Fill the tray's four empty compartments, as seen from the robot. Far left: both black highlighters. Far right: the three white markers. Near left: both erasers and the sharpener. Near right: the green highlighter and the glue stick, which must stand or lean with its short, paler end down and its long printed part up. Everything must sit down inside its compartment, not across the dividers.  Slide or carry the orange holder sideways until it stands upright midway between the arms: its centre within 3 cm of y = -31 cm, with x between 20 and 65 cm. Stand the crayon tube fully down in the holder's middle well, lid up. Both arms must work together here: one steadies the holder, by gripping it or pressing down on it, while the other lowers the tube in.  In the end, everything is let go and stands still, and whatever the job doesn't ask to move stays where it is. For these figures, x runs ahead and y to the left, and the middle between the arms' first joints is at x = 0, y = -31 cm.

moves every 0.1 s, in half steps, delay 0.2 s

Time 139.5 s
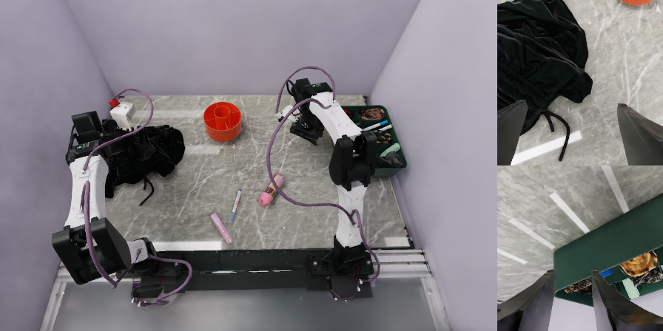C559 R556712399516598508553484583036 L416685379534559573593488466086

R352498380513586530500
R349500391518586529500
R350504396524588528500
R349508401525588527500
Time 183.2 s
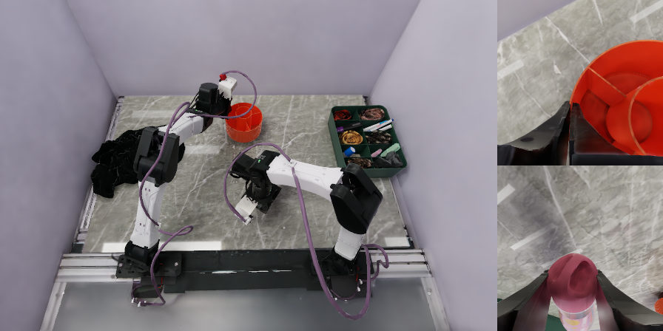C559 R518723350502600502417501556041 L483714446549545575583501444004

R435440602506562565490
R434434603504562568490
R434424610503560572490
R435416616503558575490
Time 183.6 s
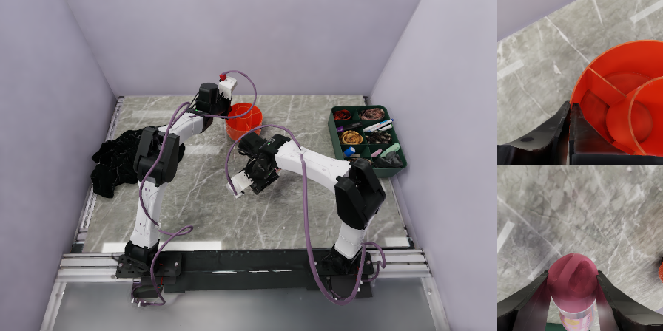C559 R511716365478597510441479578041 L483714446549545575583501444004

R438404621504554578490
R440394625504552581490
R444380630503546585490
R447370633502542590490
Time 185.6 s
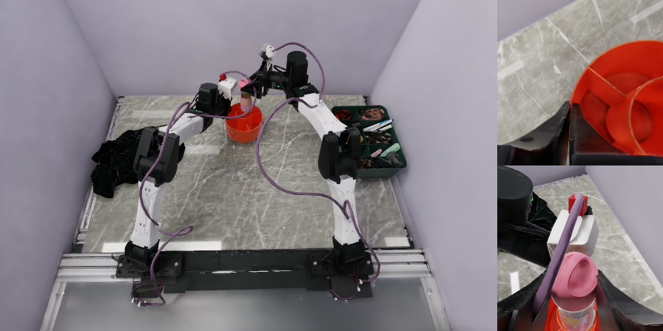C559 R494672435404511524525507597041 L483714446549544575583501444004

R493456490514492508490
R494458491514494508490
R494462491514494505490
R496468495512496504490
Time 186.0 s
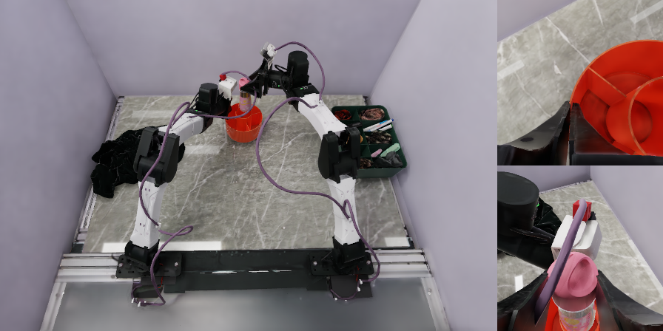C559 R494670434403508522523506597041 L483714446549544575583501445004

R498474496509498502490
R498480496506500502490
R498488499
R500494497
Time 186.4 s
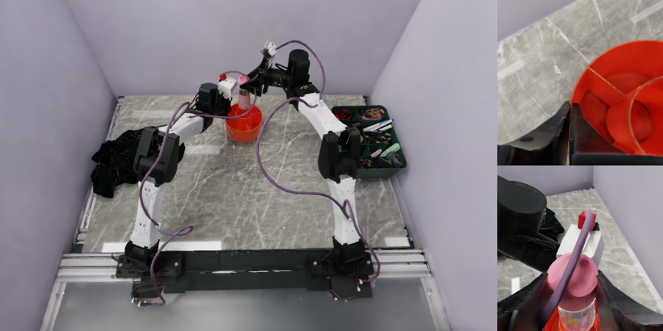C559 R493667434402505521521502598041 L483714446549544575583501445004

R500496497
R500496497
R500498497
hold
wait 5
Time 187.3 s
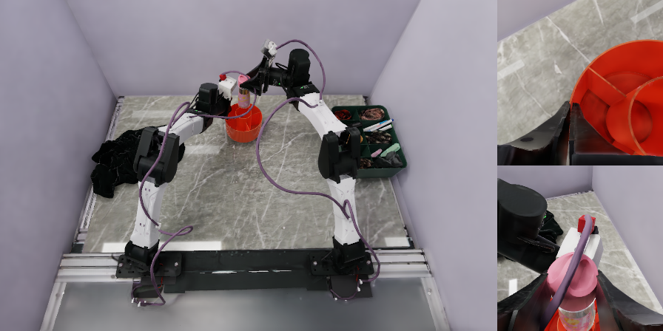C559 R493666434402504521521501598041 L483714446549545575583501445004

R498504499
R498508499
R497508500
R497508500
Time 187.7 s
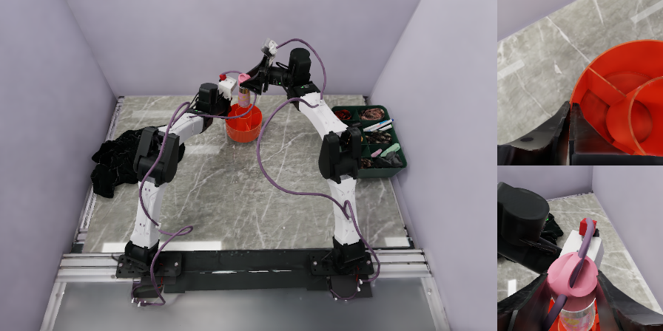C559 R493665434402504521521501598041 L483714446549545575583501445004

R499504502
R499504502
R500504503
R502504501
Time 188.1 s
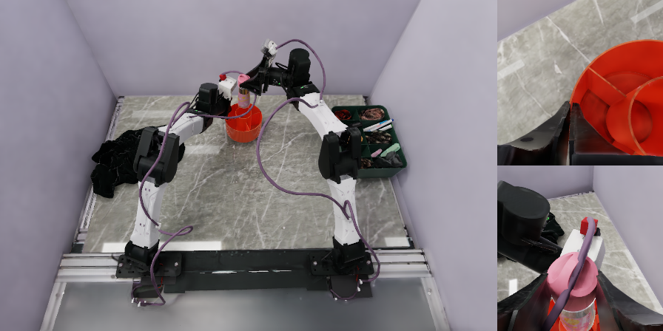C559 R493666433402505520521501598041 L483714446549545575583501445004

R499520502
R498536503
R496552502503500500490
R495552504
R495544504509500502490
R495536506510500503490
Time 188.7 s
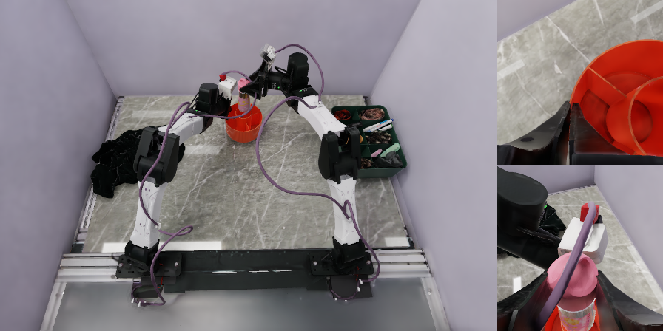C559 R493673433402506520521505598041 L483714446549545575583501445004

R497538508510500503490
R497540508509500502490
R497560508507500500490
R497578508
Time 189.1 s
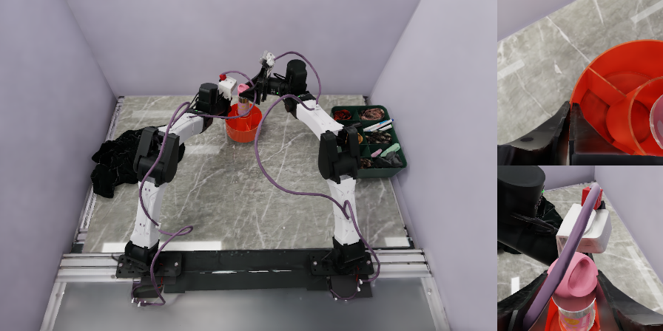C559 R493676433402505521521502598041 L483714446549545575583501445004

R497594508
R497598510
R496590512
R497588510
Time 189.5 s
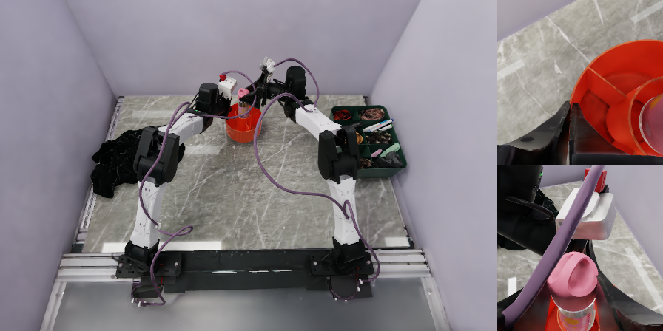C559 R493683432402504521521501598041 L483714446549545575583501445004

R498580509
R497574508
R497568508
R497566508
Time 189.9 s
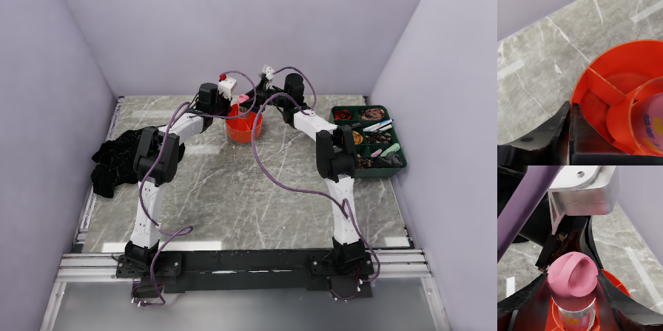C559 R493689432402504521521500598041 L483714446549545575583501445004

R498566506
R498568506
R498566506
R498568506
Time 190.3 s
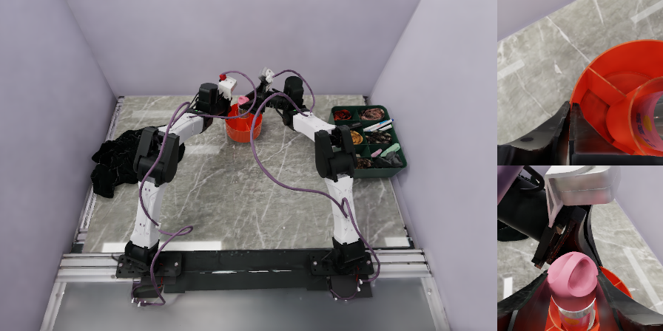C559 R493691432402503521521499598041 L483714446549545575583501445004

R498568506
R499564504
R499560504
R498556503
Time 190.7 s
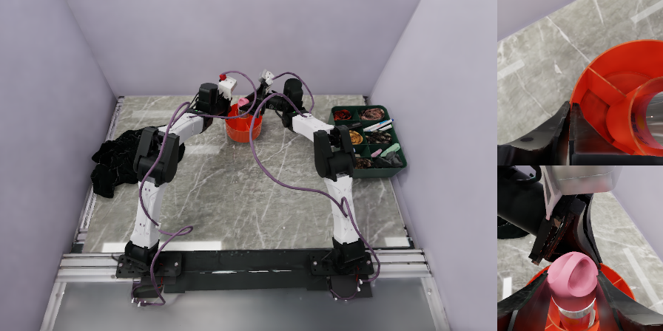C559 R493694433402503521521499598041 L483714446549545575583501445004

R499552504
R499552504
R499552504
R499548502
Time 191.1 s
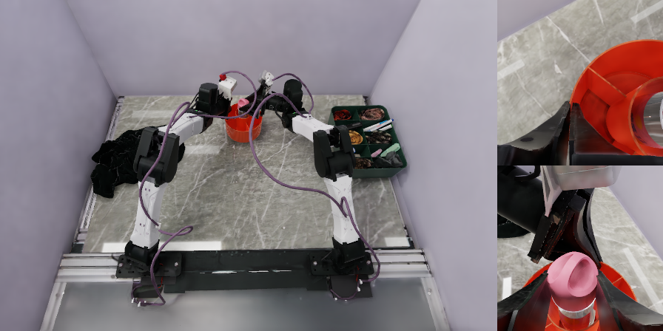C559 R493694433402503521521499598041 L483714446549545575583501445004

R500532500
R500508500
hold
hold
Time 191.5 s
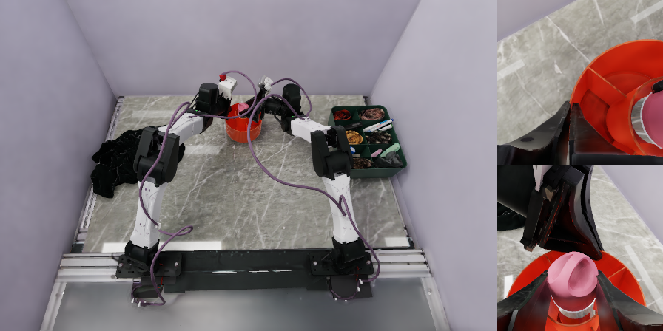C559 R493700433402504521521500598041 L483714446549545575583501445004

hold
R500502500498500499525
R500502500498500499525
R500502500498500499524
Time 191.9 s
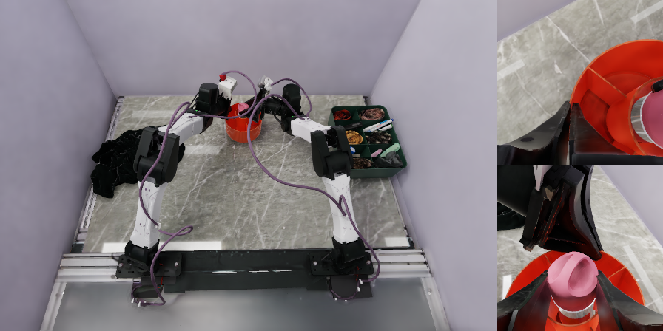C559 R493700433402504521521500598041 L483714446549545575583501445004

hold
hold
hold
hold
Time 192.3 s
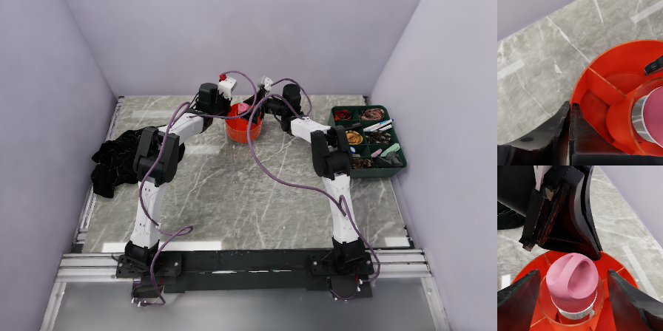C559 R493700433402504521521499598065 L483714446549545575583501445004

R516484495
R532466491
R558440486
R583408483
R603370477508500503500
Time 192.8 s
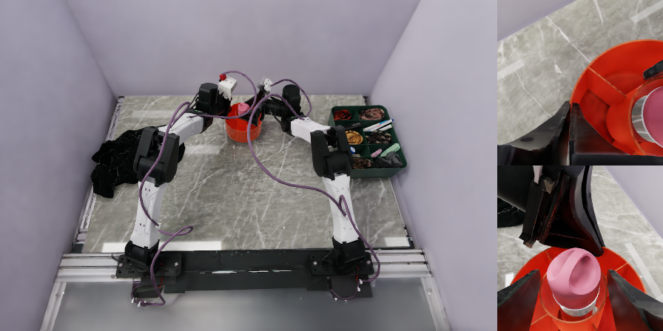C559 R493703432402507521521503598065 L483714446549545575583501445004

R611348473511498506500
R578378476509496504500
R543420477506494502500
R515464481
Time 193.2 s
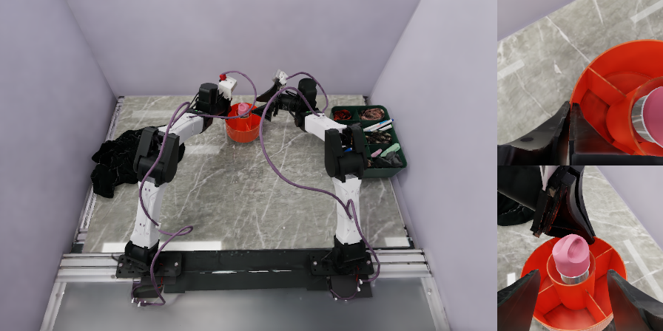C559 R509687432403505524524500597065 L483714446549545575583501445004

R500482480497494500500
R499480484
R501478486
R500476487
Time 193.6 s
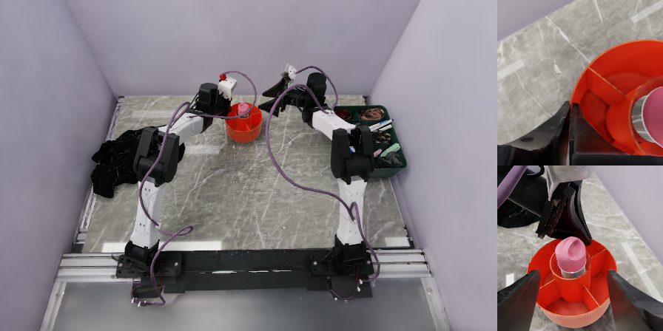C559 R511686431403505523523501597065 L483714446549545575583501445004

R501476488
R502476494
R502482497
R500494500
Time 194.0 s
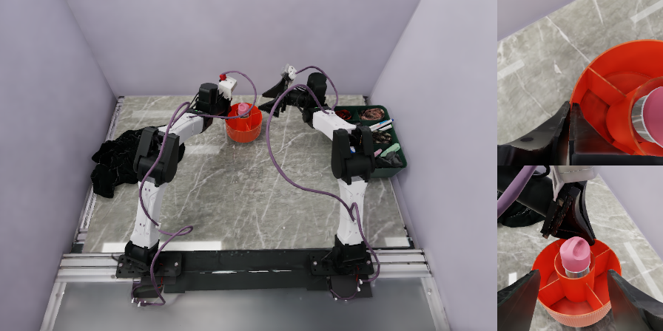C559 R511684429402505521521501598065 L483714446549545575583501445004

hold
R500504503
R500504503
R500504503
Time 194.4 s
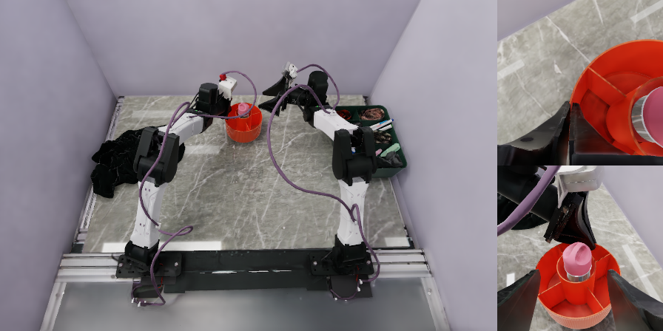C559 R511682429402504521521500598065 L483714446549545575583501445004

R500504503
R500504503
R500504503
R500504503
R500504503
R500504503
R502504504
R500504503
R500504503
R500504503
R500504503 L500500500500500500522
R502504501 L499500502500500500522
R502504501 L500498503501500498520
R502504501 L506478515511500496500
R502504501 L506476515511500496500
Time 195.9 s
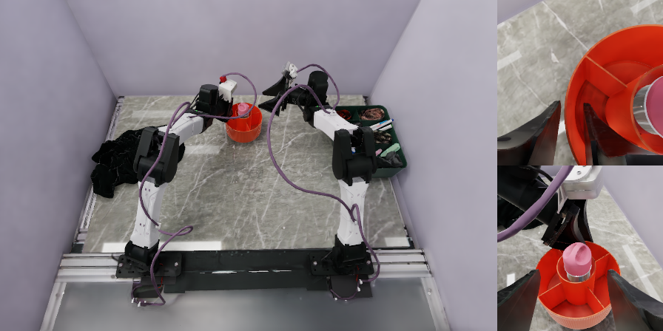C559 R511682429402504521521500598065 L482717444548550572583499444025

R502504501 L506476515512500494500
R502504501 L505476516511500496500
R502504501 L503456512511500496500
R500504503 L500436510511500496500
R500504503 L484410501511500496500
R500504503 L470382493511500496500
L446356484511500496500
L429334481515500494500
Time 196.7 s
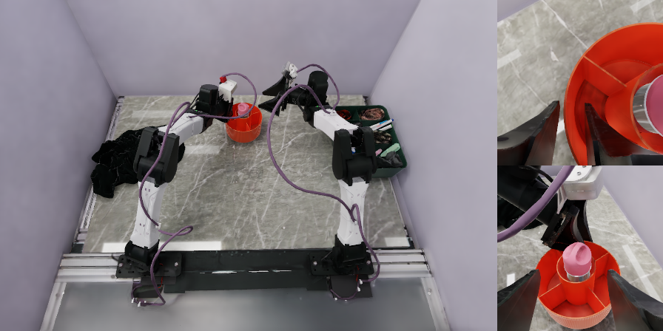C559 R511682429402504521521500598065 L482717443548551571583499445025

L442356486518502493500
L468396489515502496500
L496440492510506497500
L507468490507506498500
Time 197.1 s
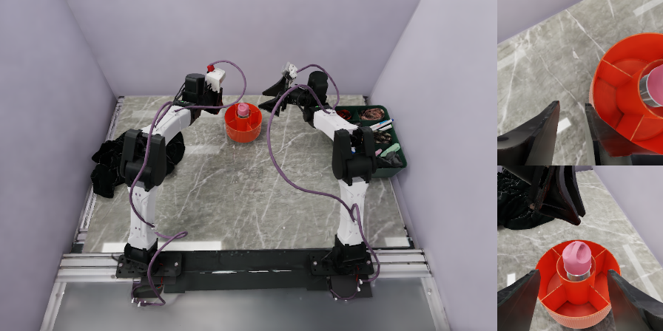C559 R511683429402504521521501598065 L471700442546547575585500448025

R500496500 L510468493507506498500
L511464496510506497500
L510456500511504496500
L509456502511504496500
